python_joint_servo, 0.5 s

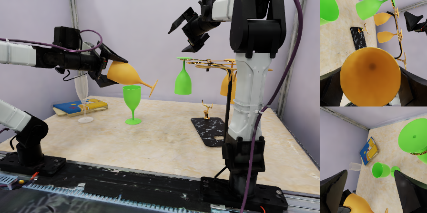R joints 19 93 95 -19 -19 46, 440 -78 371, 75 60 -27, 21 -61 -76, 86. L joints -28 46 35 0 6 -64, 260 111 268, 81 -56 -19, -8 -43 90, 82. Camera -473 -203 403, 92 20 -33, 22 -98 0
right.servo_j([0.326, 1.627, 1.662, -0.332, -0.338, 0.796])
right.gripper.move(0.086)
left.servo_j([-0.493, 0.796, 0.603, 0.001, 0.101, -1.121])
left.gripper.move(0.082)

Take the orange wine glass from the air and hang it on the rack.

right.servo_j([0.321, 1.501, 1.429, -0.059, -0.375, 1.210])
right.gripper.move(0.087)
left.servo_j([-0.515, 0.914, 0.812, 0.078, -0.036, -1.463])
left.gripper.move(0.071)
